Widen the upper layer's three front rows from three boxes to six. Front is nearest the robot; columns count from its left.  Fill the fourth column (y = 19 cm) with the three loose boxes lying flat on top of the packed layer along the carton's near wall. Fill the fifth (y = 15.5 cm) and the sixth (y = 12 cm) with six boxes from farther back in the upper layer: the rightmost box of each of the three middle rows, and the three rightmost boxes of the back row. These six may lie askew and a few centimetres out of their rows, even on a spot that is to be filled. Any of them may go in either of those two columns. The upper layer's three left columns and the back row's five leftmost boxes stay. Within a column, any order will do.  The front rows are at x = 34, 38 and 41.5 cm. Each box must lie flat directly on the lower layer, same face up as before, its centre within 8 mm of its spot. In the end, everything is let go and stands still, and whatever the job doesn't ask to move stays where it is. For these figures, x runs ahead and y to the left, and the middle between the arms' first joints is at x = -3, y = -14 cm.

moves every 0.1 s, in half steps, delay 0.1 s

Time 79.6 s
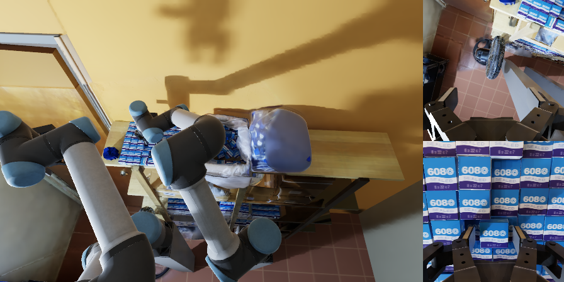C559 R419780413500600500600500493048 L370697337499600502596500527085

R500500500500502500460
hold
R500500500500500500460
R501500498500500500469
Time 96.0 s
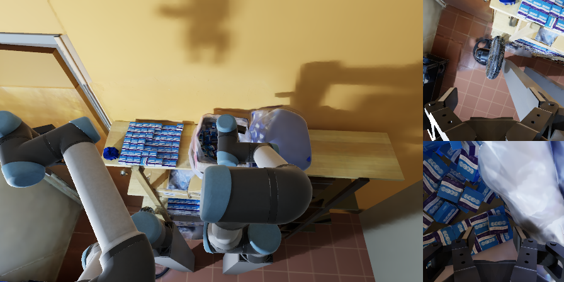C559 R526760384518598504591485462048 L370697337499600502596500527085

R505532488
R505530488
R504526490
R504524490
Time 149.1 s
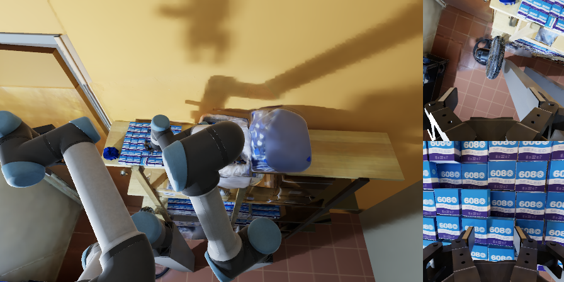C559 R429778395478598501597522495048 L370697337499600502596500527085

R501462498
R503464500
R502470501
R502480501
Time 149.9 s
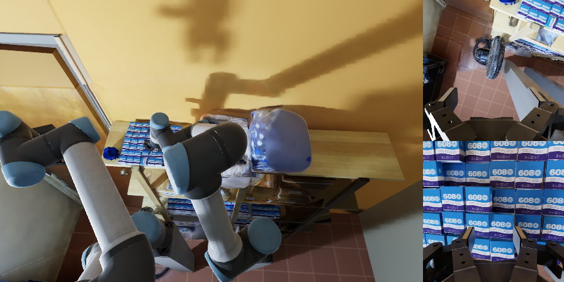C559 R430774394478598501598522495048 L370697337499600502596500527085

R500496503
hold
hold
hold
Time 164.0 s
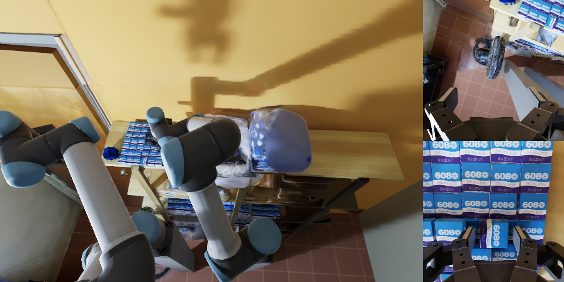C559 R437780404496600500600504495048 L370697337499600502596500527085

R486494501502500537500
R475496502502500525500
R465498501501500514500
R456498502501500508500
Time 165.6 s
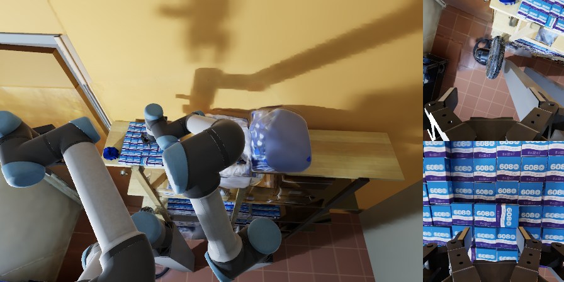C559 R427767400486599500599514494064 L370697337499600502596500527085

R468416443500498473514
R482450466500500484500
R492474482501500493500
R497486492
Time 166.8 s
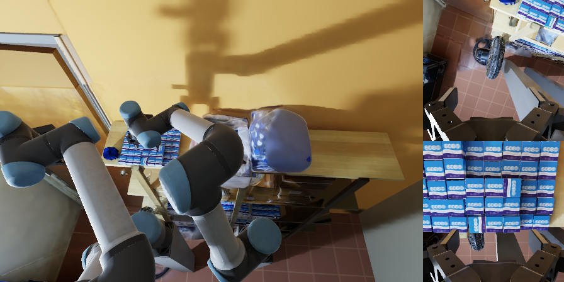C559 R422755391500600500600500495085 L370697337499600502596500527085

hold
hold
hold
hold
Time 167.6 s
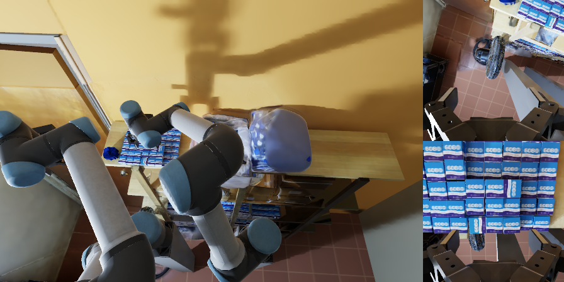C559 R422755392500600500600500495085 L370697337499600502596500527085

done
